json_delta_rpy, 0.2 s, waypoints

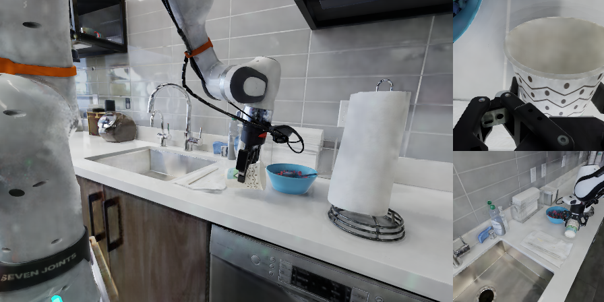R 488 43 233, -5 12 -99, -89 -45 -1, 75. Camera 19 -429 460, 62 75 -21, 78 -63 3

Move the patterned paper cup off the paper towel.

{"arm": {"position": {"x": -2.6, "y": -7.1, "z": -14.0}, "rotation": {"roll": 2.7, "pitch": 1.8, "yaw": -0.3}}}
